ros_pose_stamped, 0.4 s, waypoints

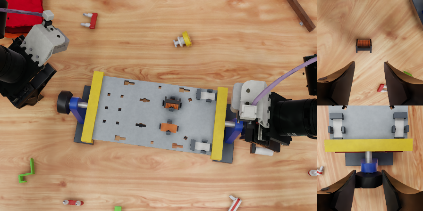R 269 -161 116, 10 70 -71, 99 -13 1, 44. L 352 277 67, 10 -19 -98, -73 -68 5, 50. Camera 148 -1 755, 24 0 -97, 0 -100 0
right_pose: {position: {x: 0.2689, y: -0.1608, z: 0.1158}, orientation: {x: -0.693, y: -0.610, z: -0.292, w: 0.249}}
right_gripper: {position: 0.0441}
left_pose: {position: {x: 0.3519, y: 0.2773, z: 0.0673}, orientation: {x: 0.912, y: -0.396, z: 0.086, w: 0.067}}
left_gripper: {position: 0.0500}

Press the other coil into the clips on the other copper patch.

right_pose: {position: {x: 0.2689, y: -0.1608, z: 0.1158}, orientation: {x: -0.694, y: -0.610, z: -0.292, w: 0.248}}
right_gripper: {position: 0.0000}
left_pose: {position: {x: 0.3596, y: 0.2772, z: 0.0665}, orientation: {x: 0.890, y: -0.413, z: 0.178, w: 0.081}}
left_gripper: {position: 0.0502}
